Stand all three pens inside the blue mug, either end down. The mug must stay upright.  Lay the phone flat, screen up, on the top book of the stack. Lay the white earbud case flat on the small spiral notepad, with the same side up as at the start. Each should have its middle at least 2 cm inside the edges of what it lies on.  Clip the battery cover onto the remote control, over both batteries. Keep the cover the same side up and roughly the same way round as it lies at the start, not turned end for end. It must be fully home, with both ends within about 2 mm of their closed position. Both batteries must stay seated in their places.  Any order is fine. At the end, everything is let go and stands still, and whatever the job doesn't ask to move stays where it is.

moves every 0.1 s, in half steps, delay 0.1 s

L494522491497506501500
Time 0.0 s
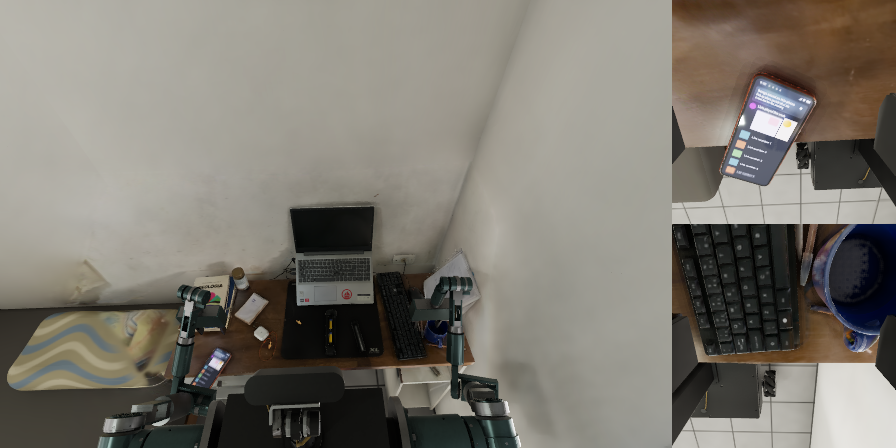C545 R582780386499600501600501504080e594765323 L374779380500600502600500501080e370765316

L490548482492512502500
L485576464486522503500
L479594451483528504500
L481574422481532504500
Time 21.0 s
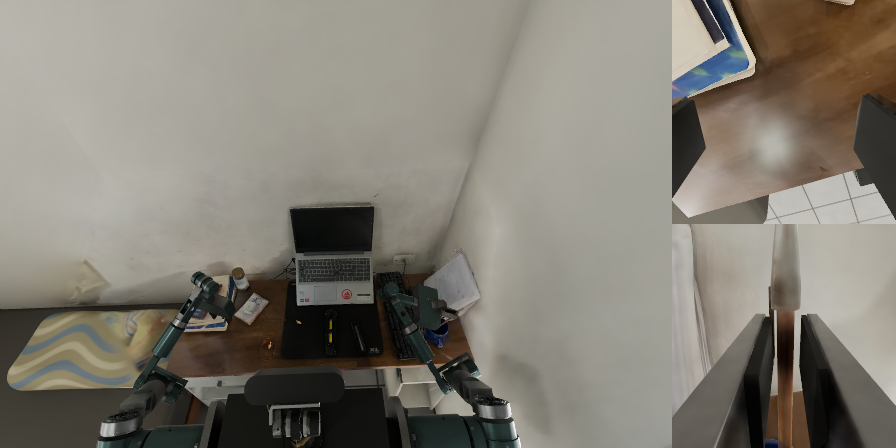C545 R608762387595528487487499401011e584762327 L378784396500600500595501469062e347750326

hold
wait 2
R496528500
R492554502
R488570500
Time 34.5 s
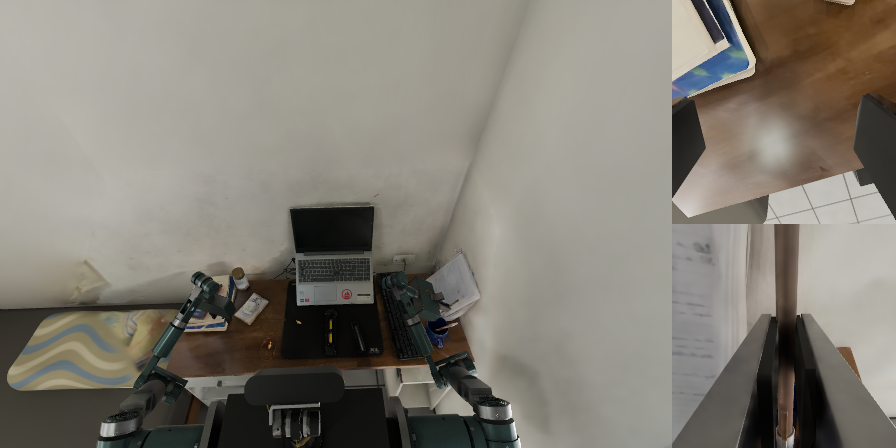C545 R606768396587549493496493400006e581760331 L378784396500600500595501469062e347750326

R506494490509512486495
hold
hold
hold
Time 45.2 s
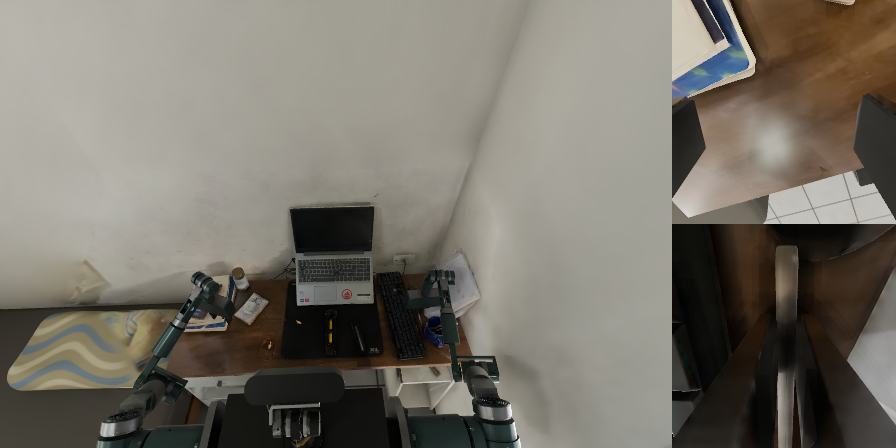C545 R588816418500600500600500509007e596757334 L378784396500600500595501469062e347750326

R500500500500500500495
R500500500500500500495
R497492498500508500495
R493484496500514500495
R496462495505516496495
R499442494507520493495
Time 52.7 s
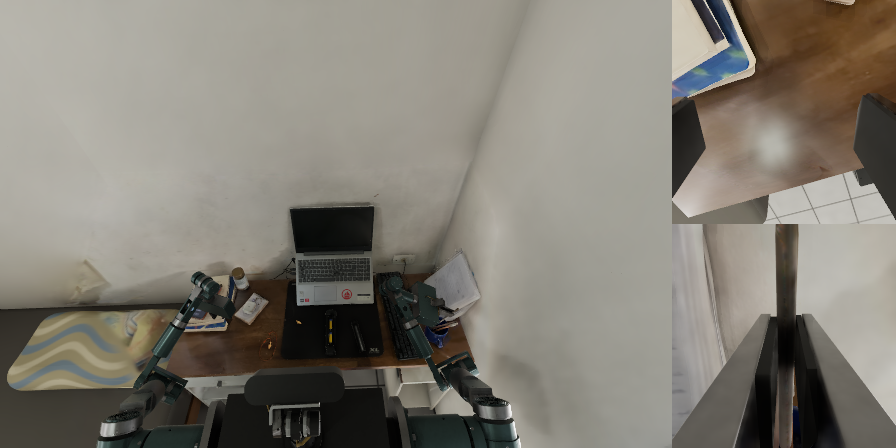C545 R607768391591540488487499401007e582761329 L378784396500600500595501469062e347750326

R488558500
R486568500
R488558500
R491546499
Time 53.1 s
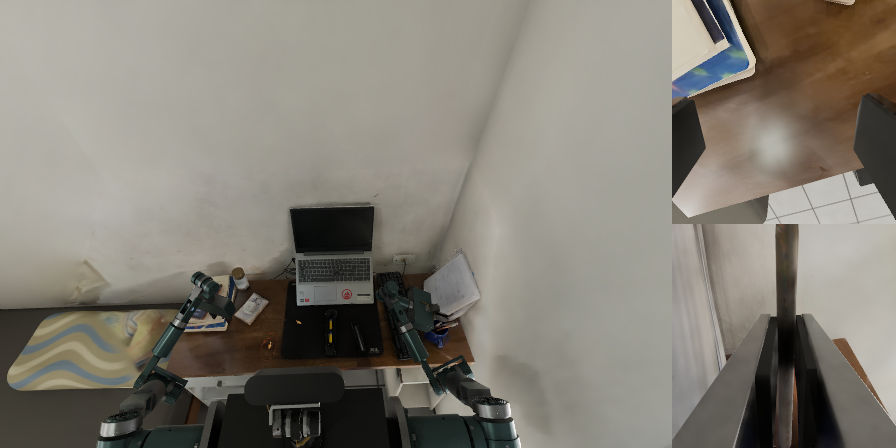C545 R605780391591540488487500401007e579763326 L378784396500600500595501469062e347750326

R494536498
R496530500
R497516501
hold
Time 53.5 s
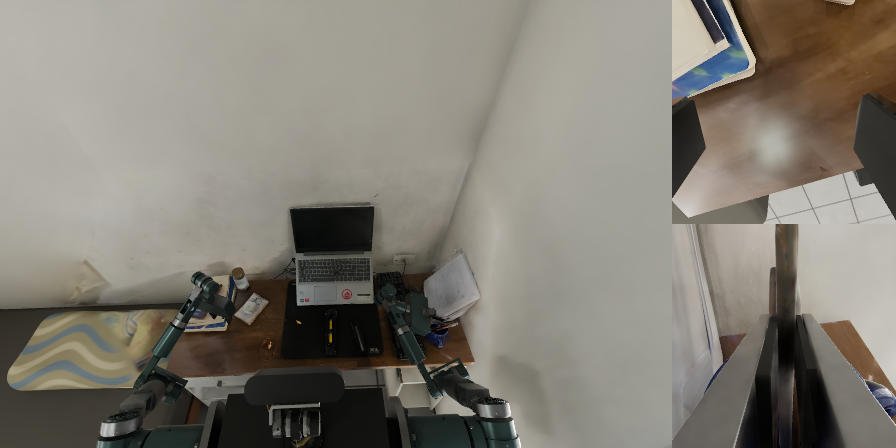C545 R603787391591541488487499401007e576764325 L378784396500600500595501469062e347750326

hold
hold
hold
R500500500500500500514
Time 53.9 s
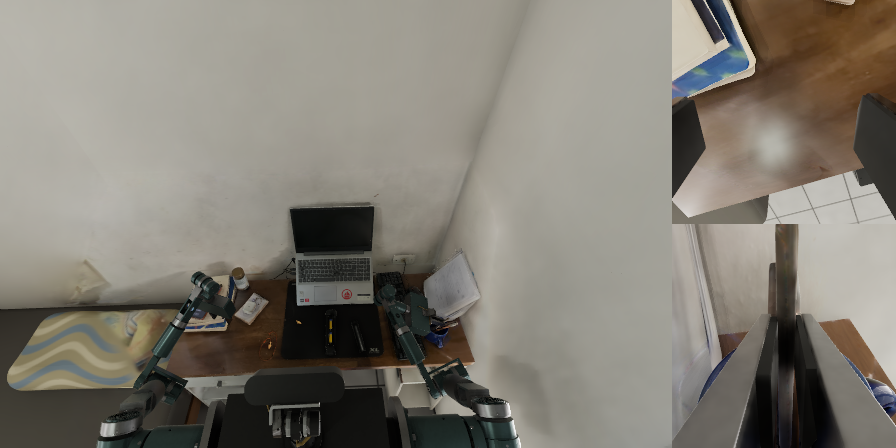C545 R603788391591541488487499401007e576764325 L378784396500600500595501469062e347750326

R500500500500500500513
hold
hold
hold
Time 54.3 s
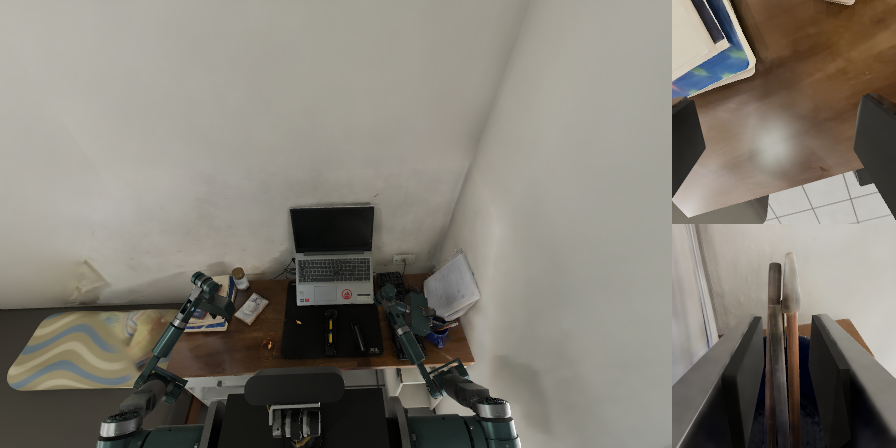C545 R603788391591541488487499401020e576764325 L378784396500600500595501469062e347750326

hold
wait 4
R480482502500500500523
R459464505500500500523
R436472507492484509505
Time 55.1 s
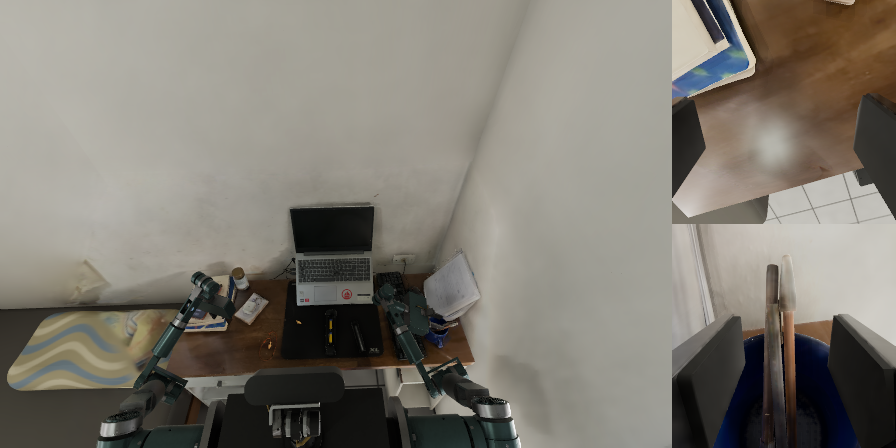C545 R601786391590541487486499401040e575764325 L378784396500600500595501469062e347750326

R420484506482468517500
R412500504475452524500
R409516502466442531500
R408518499466442531500
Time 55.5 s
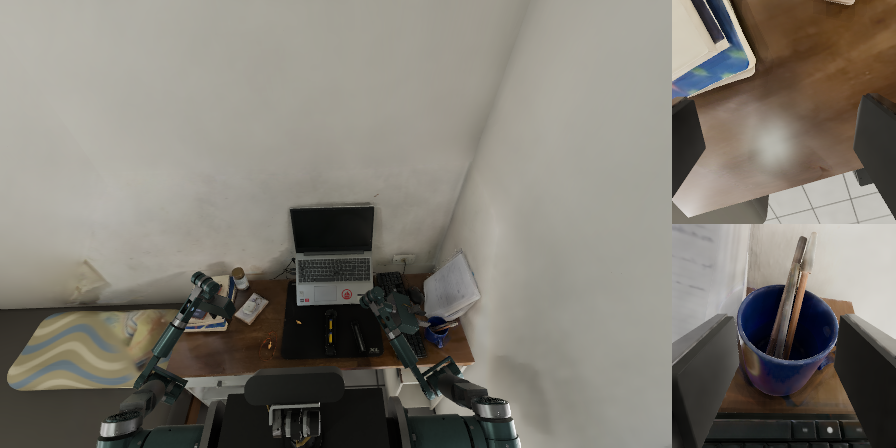C545 R583783393584553505516483403043e571764324 L378784396500600500595501469062e347750326

R409518497468442532500
R407516498468440532500
R405516497466440531500
R405518497466442531500
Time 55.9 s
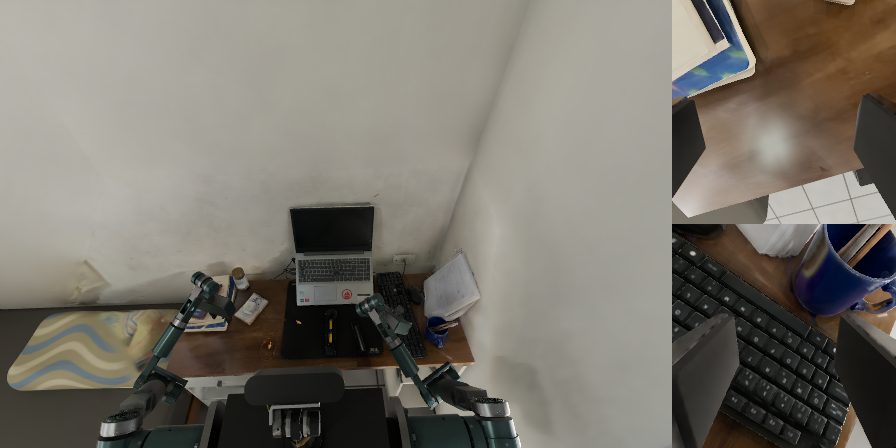C545 R562788392562575522563469428043e571766320 L378784396500600500595501469062e347750326

R407518498466442531500
R407516498465442532500
R408516496465442532500
R408516496468442532500
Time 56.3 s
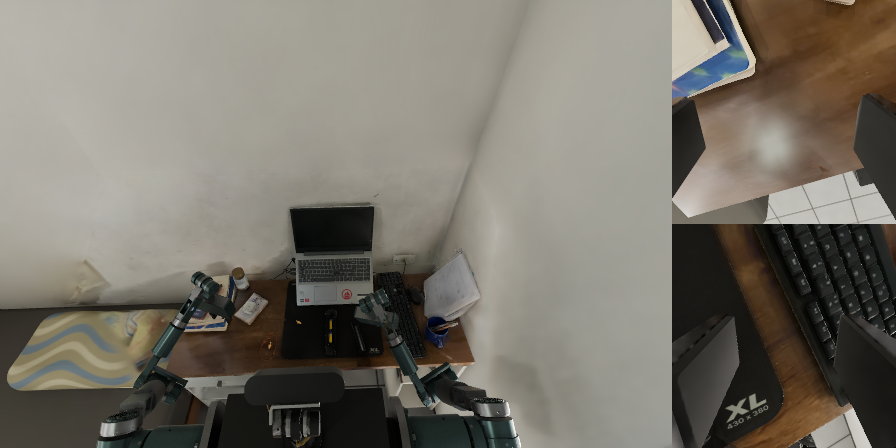C545 R541792392530593520593475473043e568765321 L378784396500600500595501469062e347750326

R408516496468442532500
R421518497471452527500
R434520499474460522500
R463534498485478512500e501492513
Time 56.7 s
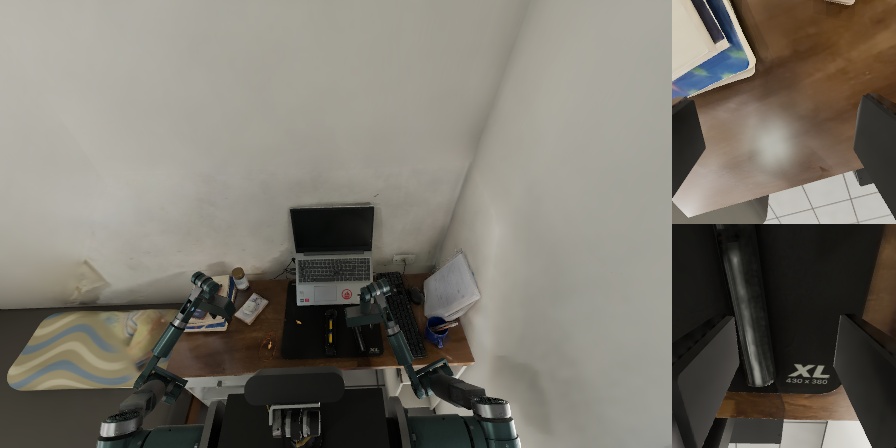C545 R522796391503600504598496517043e564763325 L378784396500600500595501469062e347750326

R491544499496494502500e514504497
R501526498
R501506498
hold
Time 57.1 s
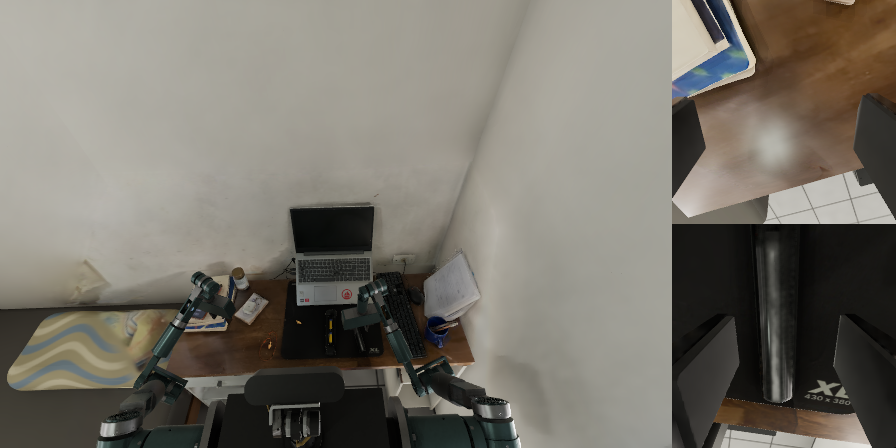C545 R519802391500600500597500523043e564762326 L378784396500600500595501469062e347750326

hold
R495522497
R490544494
R493542493
R498534496
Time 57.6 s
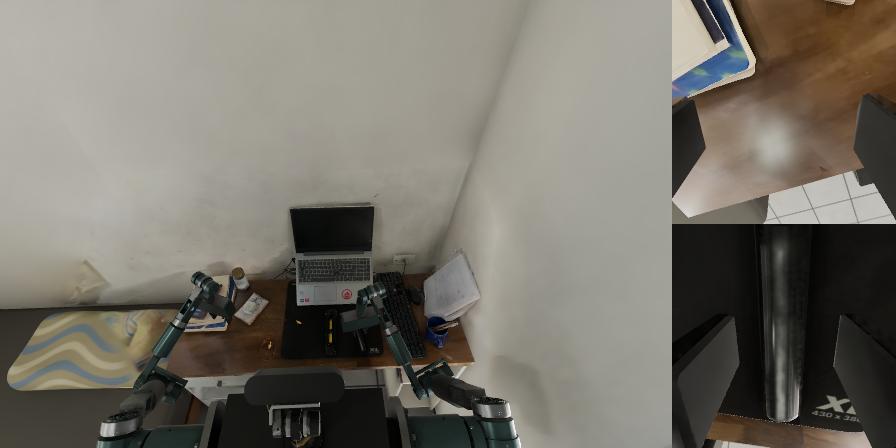C545 R518807390500600500597500524043e564763324 L378784396500600500595501469062e347750326

R499530497
R499530497
R501522498
R501514498
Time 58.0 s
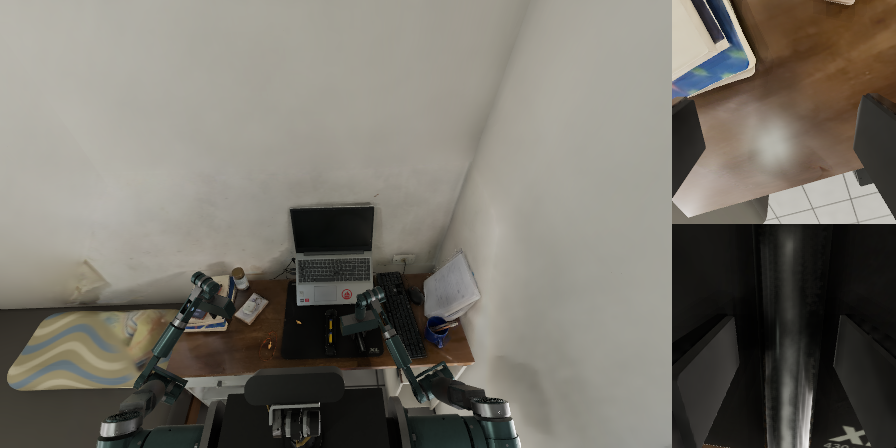C545 R517814390499600500597501524043e564764322 L378784396500600500595501469062e347750326

R500508500
Re510500504
Re510500504
hold
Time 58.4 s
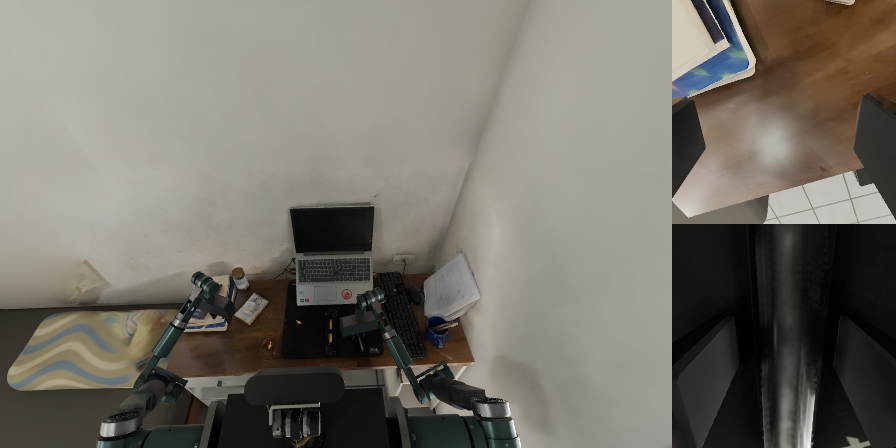C545 R517815390500600500597500524043e565764322 L378784396500600500595501469062e347750326

hold
hold
R500500500500498500494
R500500500500498500494
R500500500500500500488
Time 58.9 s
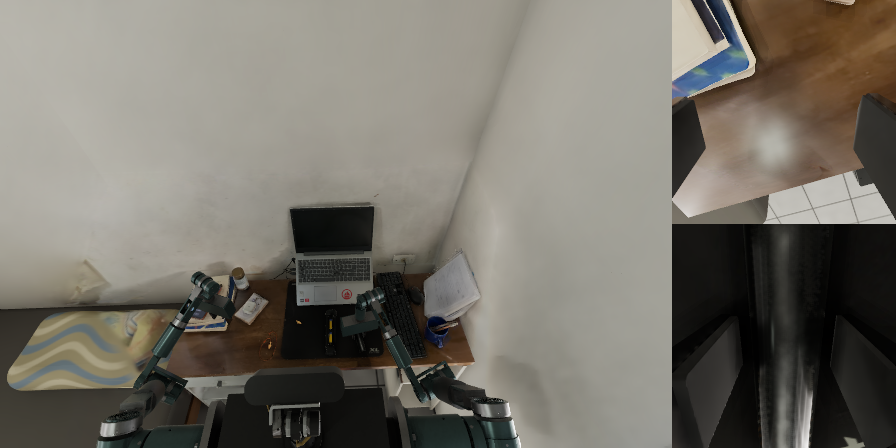C545 R518815390500600500597500524039e566764322 L378784396500600500595501469062e347750326

R500500500500500500488
R500500500500500500488
R500500500500500500488
R500500500500500500488
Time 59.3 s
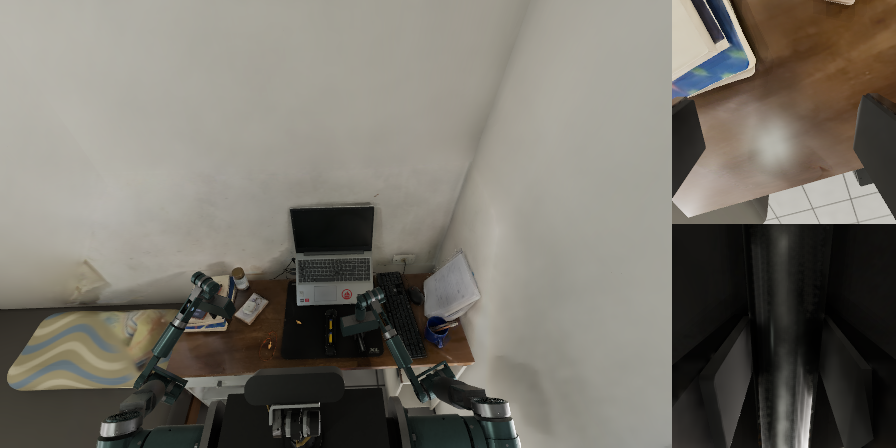C545 R518815390500600500597500524028e566764322 L378784396500600500595501469062e347750326

R500500500500500500494
R500500500500500500494
R497472501500502500494
R494446501500502500504
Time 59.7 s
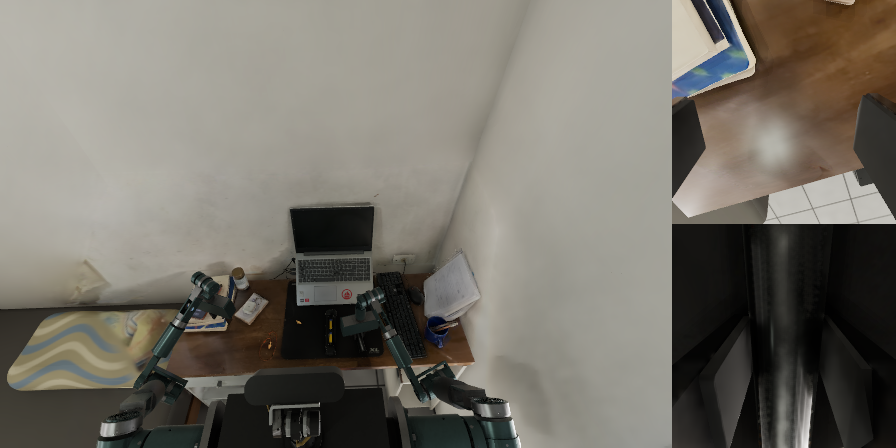C545 R518815390500600500597500524028e565764323 L378784396500600500595501469062e347750326

R468428517502516501500
R442418532502532501500
R443430530502528501500
R456448522500522500500
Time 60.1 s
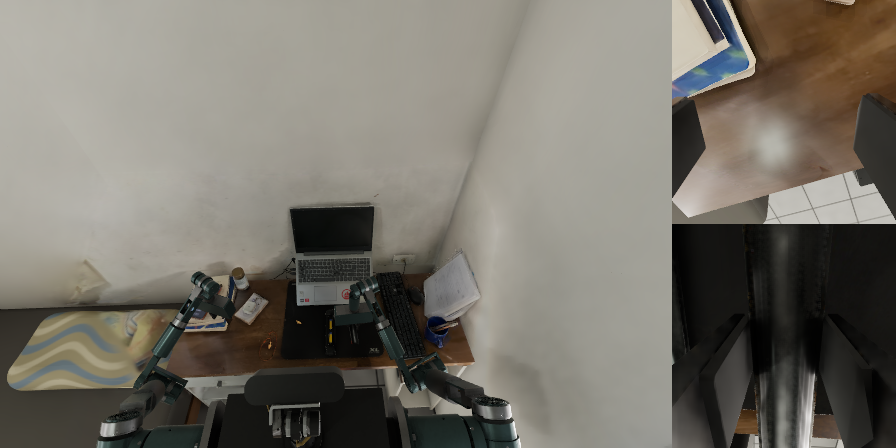C545 R510800394500600500600500509028e558758328 L378784396500600500595501469062e347750326

R476472511500510500500e492478523
R492490502e511494512
hold
hold
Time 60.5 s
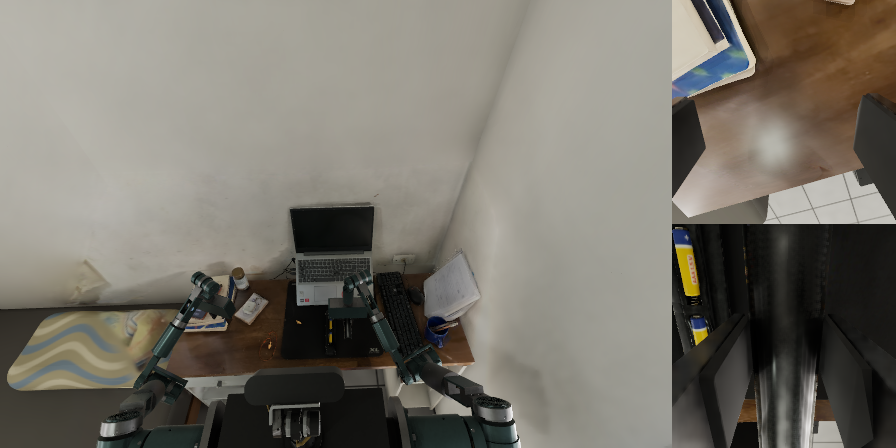C545 R506795395500600500600500502028e553754332 L378784396500600500595501469062e347750326

hold
R477504502504502500500
R456510503507502500500
R435512501509502501500
R421514502513502501500e479486503
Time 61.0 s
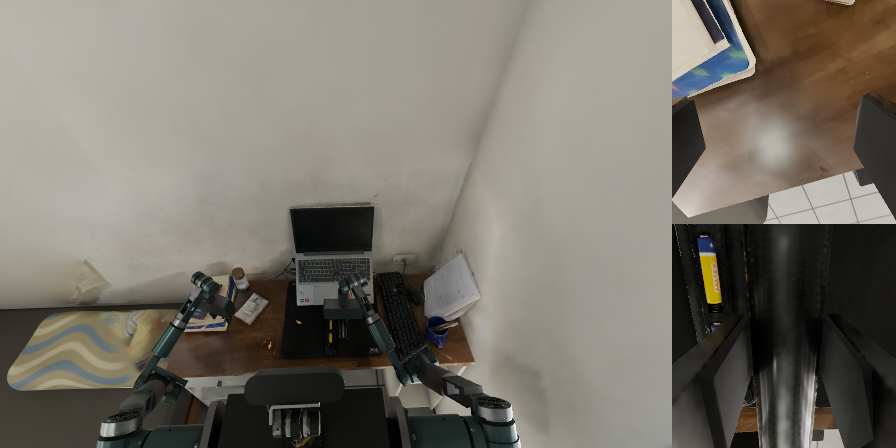C545 R500796396500600504600500501029e551753332 L378784396500600500595501469062e347750326

R437522498509500501500e493488507
R465532499506498499500
R483536501
R494536498
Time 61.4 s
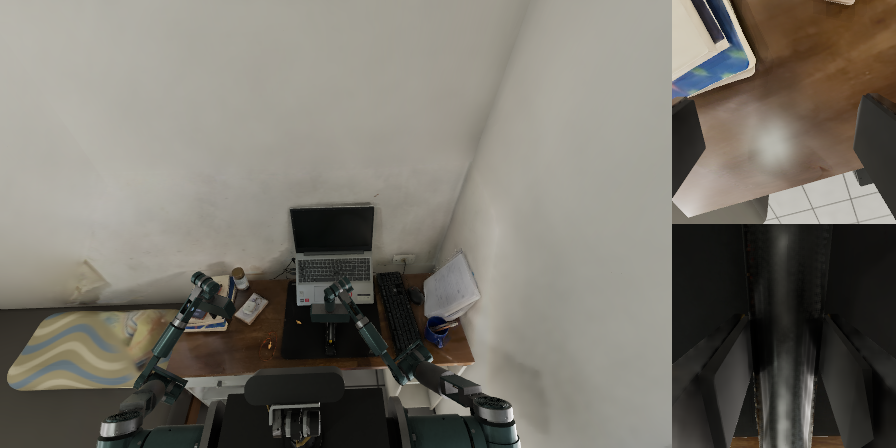C545 R488801397499599511600501501029e548752332 L378784396500600500595501469062e347750326

R501528498e520500510
R501520498e523496517
R503510502
hold
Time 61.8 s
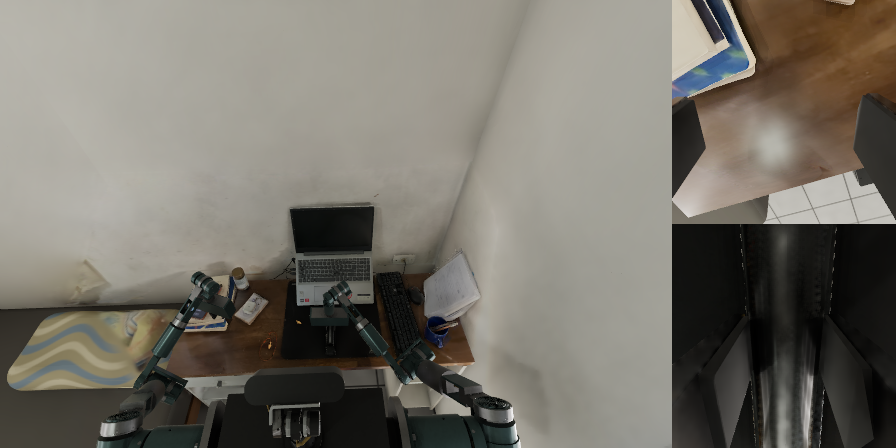C545 R488807396499599511600500500029e550752332 L378784396500600500595501469062e347750326

hold
hold
R500508500
R500516500
R500514496
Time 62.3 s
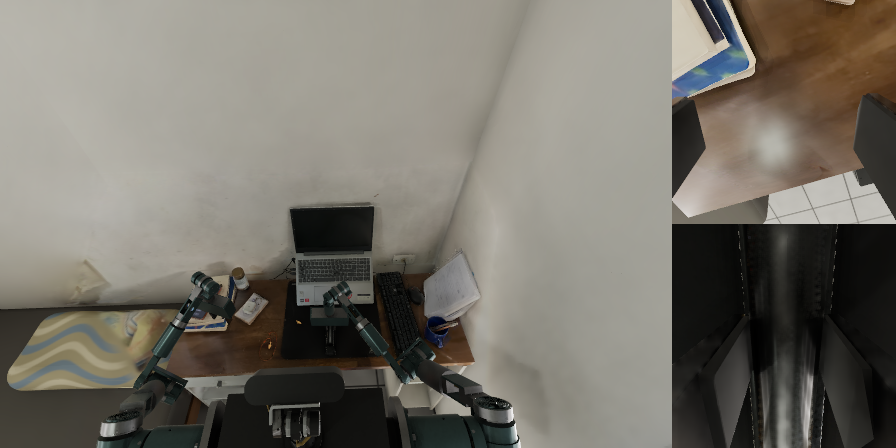C545 R488808396499599511600501500029e551752333 L378784396500600500595501469062e347750326

R501512491
R500508488e520500510
R500504488e522498514
R503506495
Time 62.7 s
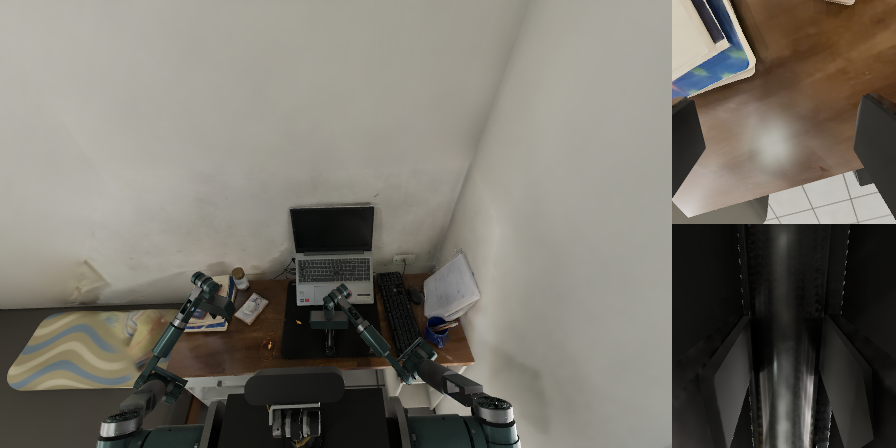C545 R487810394499599510600501500029e552753333 L378784396500600500595501469062e347750326

R502506497496500500500
R500508496493500500500
R501510498496500500500
R500510500496500500500e505488518
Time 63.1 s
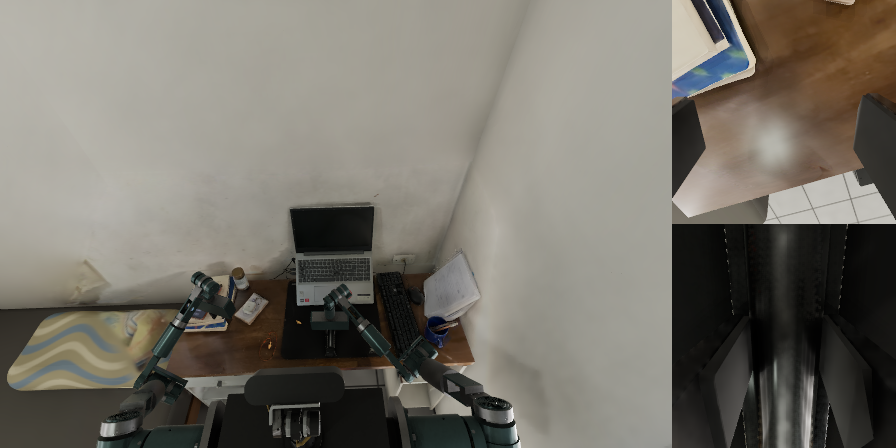C545 R488812394500600508600500501029e553752334 L378784396500600500595501469062e347750326

R498510499493500500500e506484520
R502508504494500498500
R502508501494500498500
R500506500
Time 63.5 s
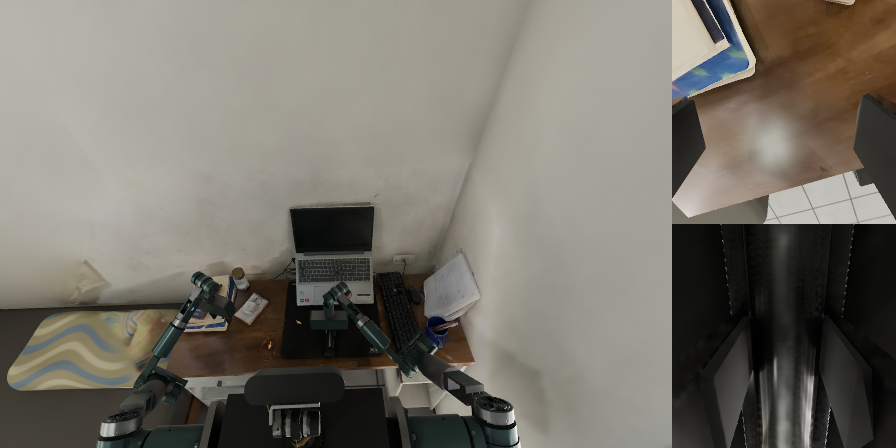C545 R487813393499600503600501500029e553750337 L378784396500600500595501469062e347750326

R500504500
R503504499
R503504499
R500504500
hold
R503504499
R503504499
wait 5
R501496498
R500486500
R502484501
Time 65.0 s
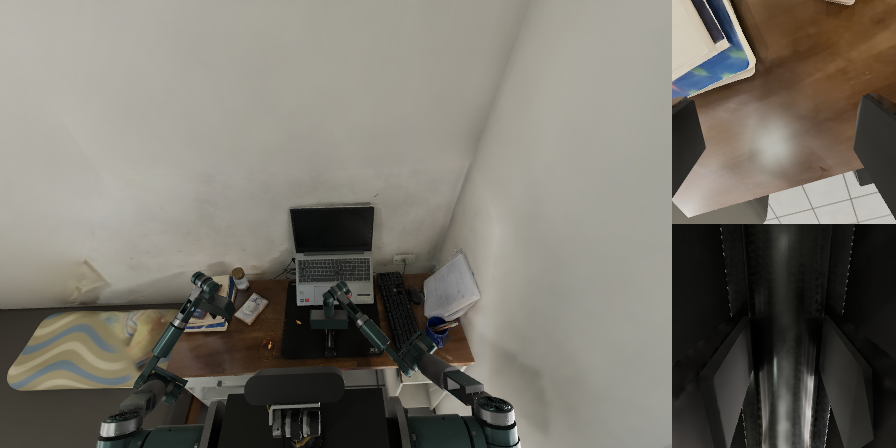C545 R487813393500600502600500500029e553749337 L378784396500600500595501469062e347750326

R502482501
R500490500
Re510496506
Re510496506
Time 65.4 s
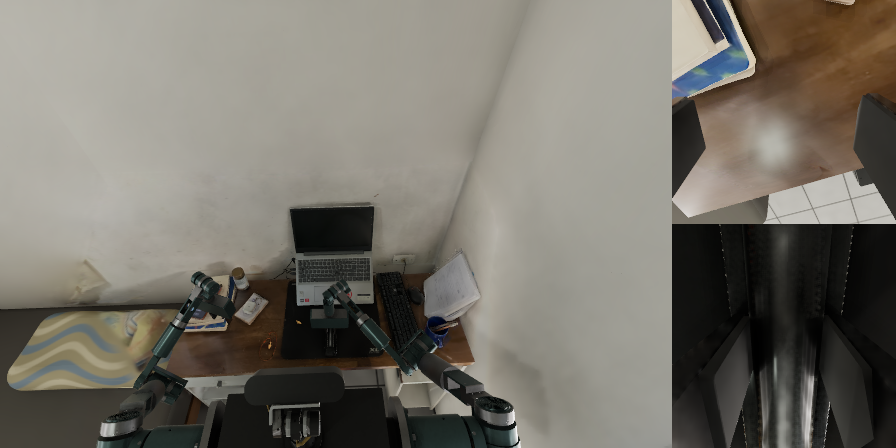C545 R488811393500600502600500501029e553748338 L378784396500600500595501469062e347750326

hold
hold
hold
R500504500
R500510500
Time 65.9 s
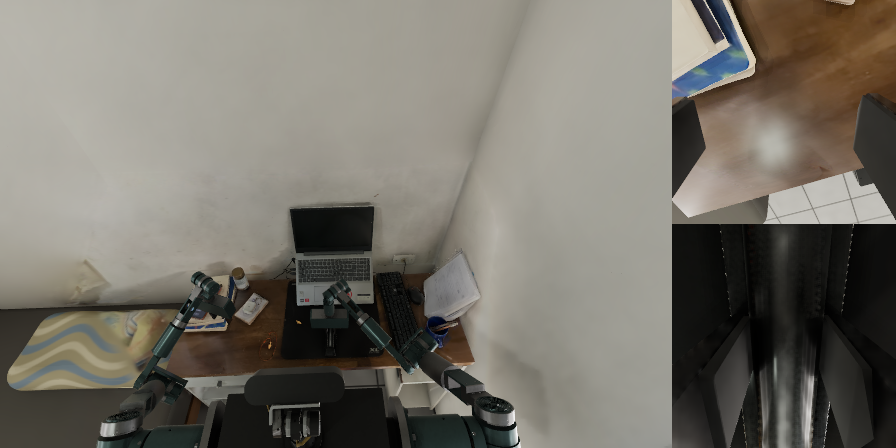C545 R488811393500600502600500501029e554748338 L378784396500600500595501469062e347750326

R500512500
R500512500
R500506500
Re510498506
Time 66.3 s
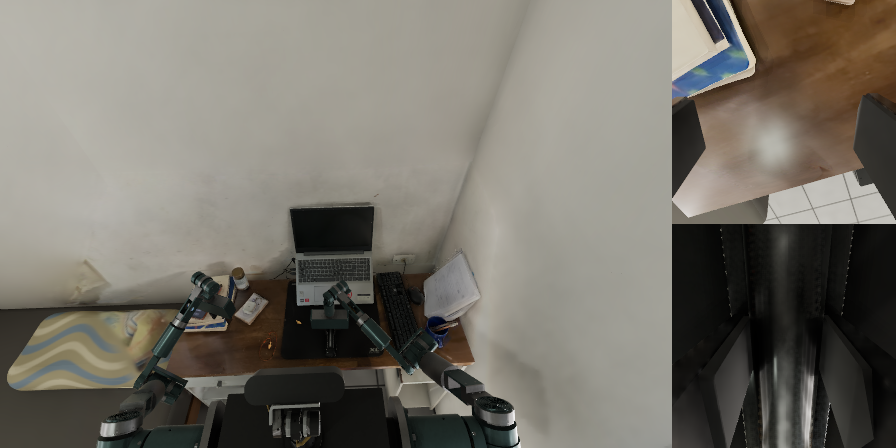C545 R488813393500600502600500500029e554748338 L378784396500600500595501469062e347750326

Re510498506
hold
hold
hold
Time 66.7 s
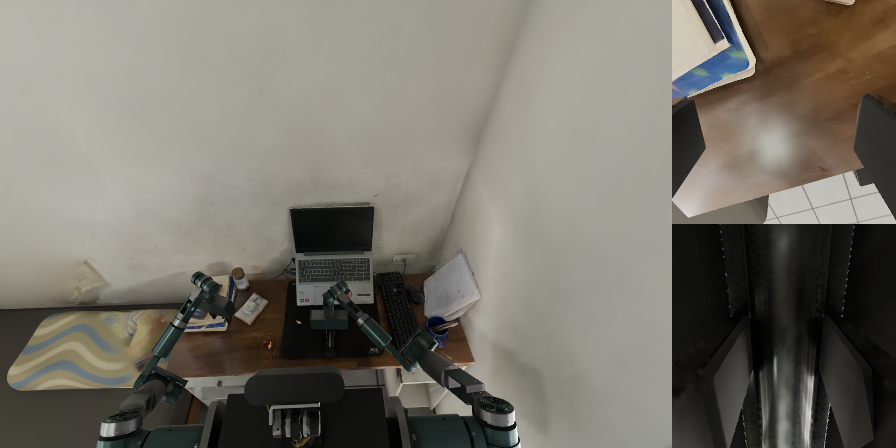C545 R487813393500600502600500501029e554748339 L378784396500600500595501469062e347750326

R500502500500500500518
R500502500500500500518
R501500498500500500506
hold
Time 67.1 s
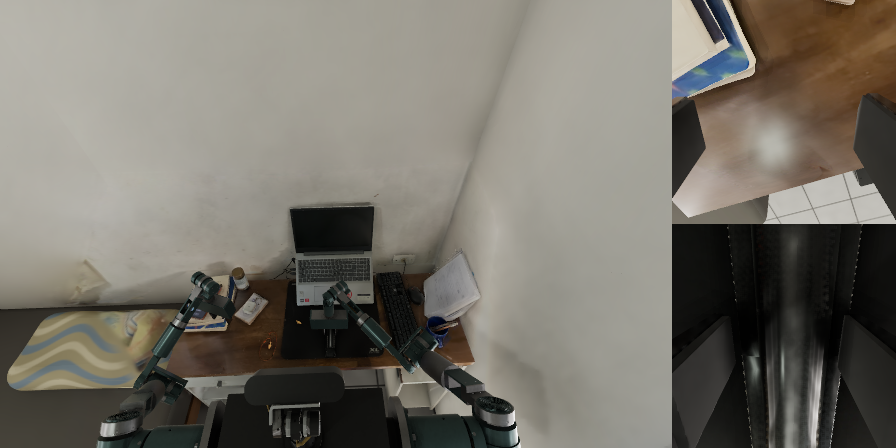C545 R487813393500600502600500501046e554748339 L378784396500600500595501469062e347750326

hold
hold
R500480500
R501458503
R501440510
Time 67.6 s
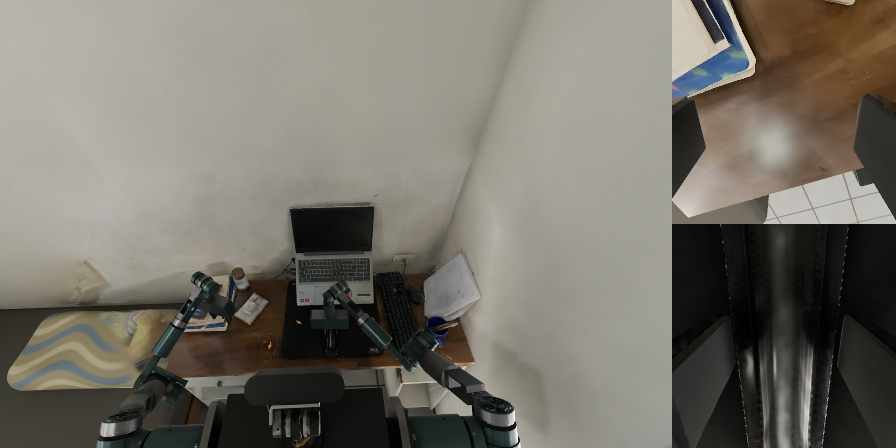C545 R488810393500600502600500501046e555747340 L378784396500600500595501469062e347750326

R499428516503500502500
R500418526506500502500
R501412532
R500430526504500500500
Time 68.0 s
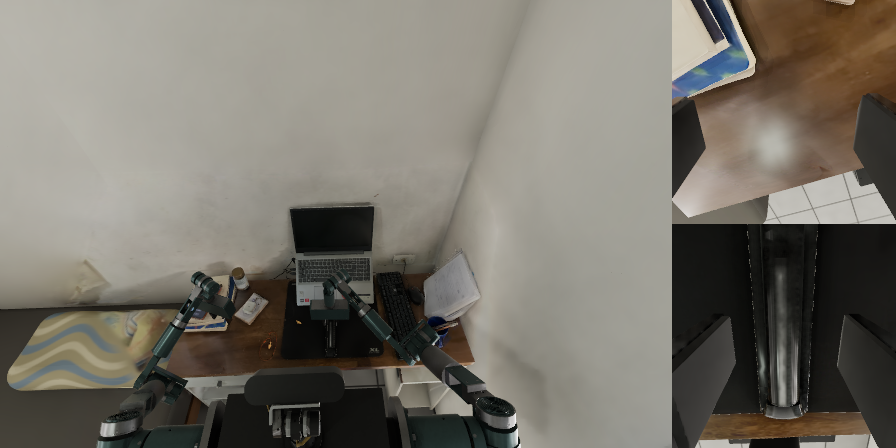C545 R489795397500600504600500500046e555742344 L378784396500600500595501469062e347750326

R500450519e506470525
R501474510e508480517
R501494506
hold
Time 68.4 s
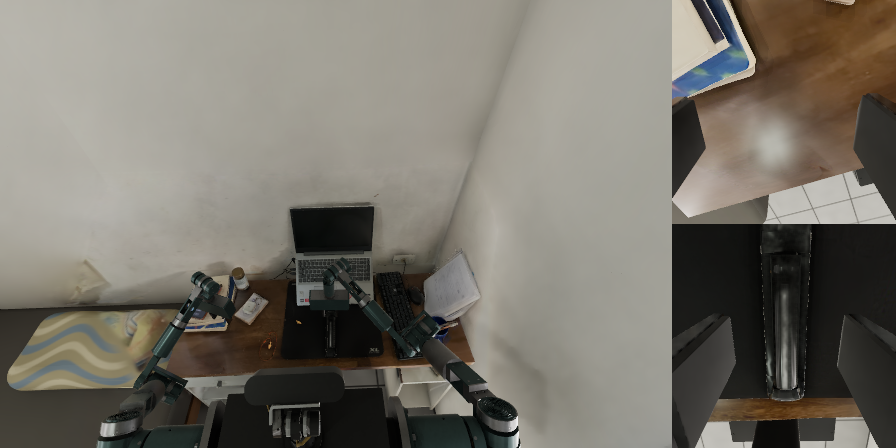C545 R488785400499600505600501501046e555737348 L378784396500600500595501469062e347750326

hold
hold
hold
hold
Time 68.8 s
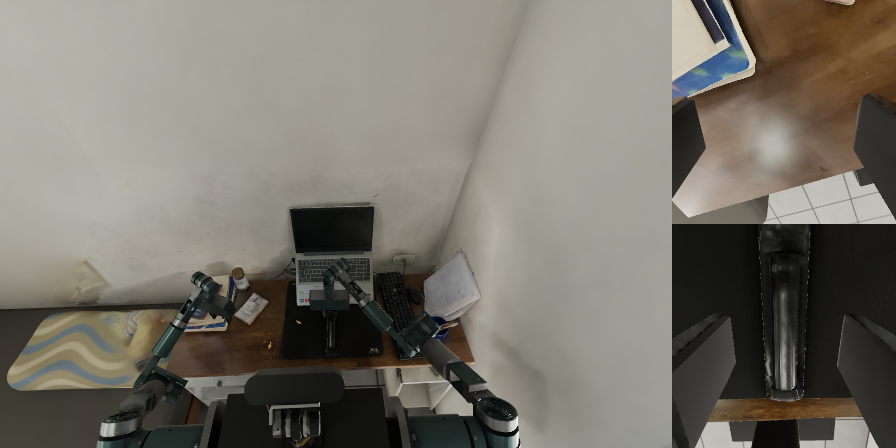C545 R488785400499600505600501501046e555737348 L378784396500600500595501469062e347750326

hold
hold
hold
hold
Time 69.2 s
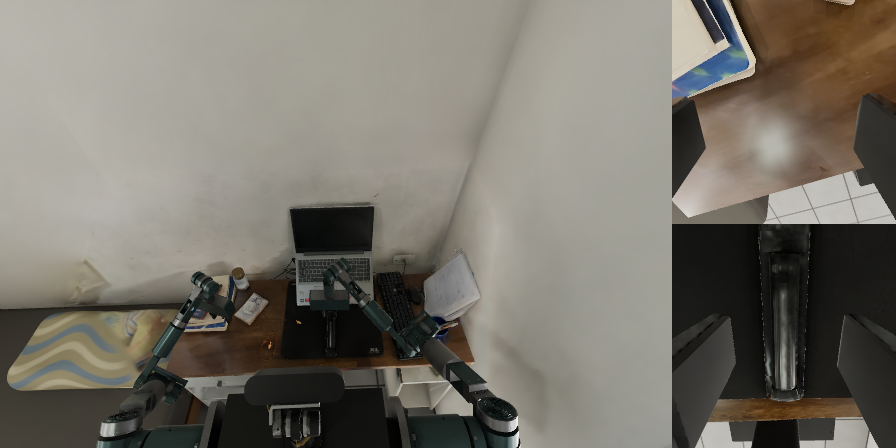C545 R488785400499600505600501501046e555737348 L378784396500600500595501469062e347750326

hold
hold
hold
hold
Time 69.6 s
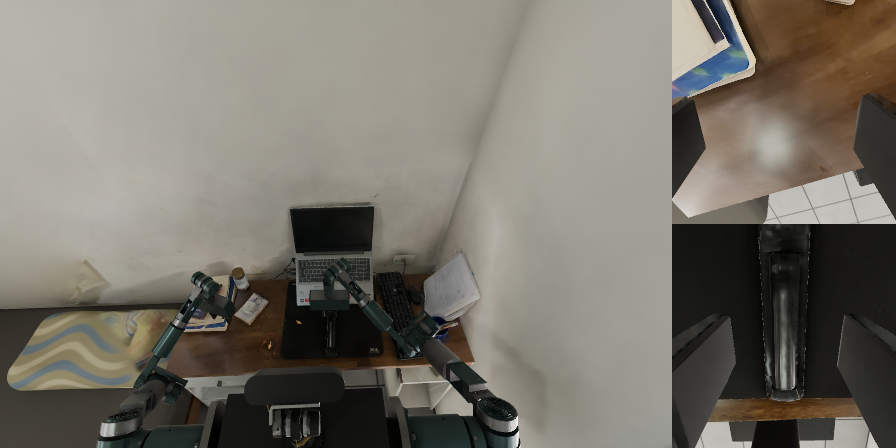C545 R488785400499600505600501501046e555737348 L378784396500600500595501469062e347750326

done
